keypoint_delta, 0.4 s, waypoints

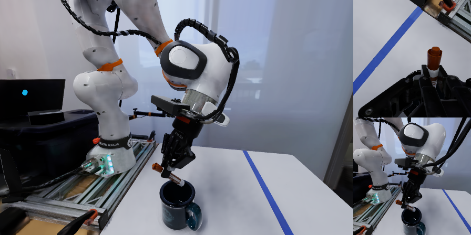R -30 240 322, -44 87 -21, -44 0 90, 17. Camera 414, 0 28 96, 100 0 0

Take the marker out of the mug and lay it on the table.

R578532459574528549582528514
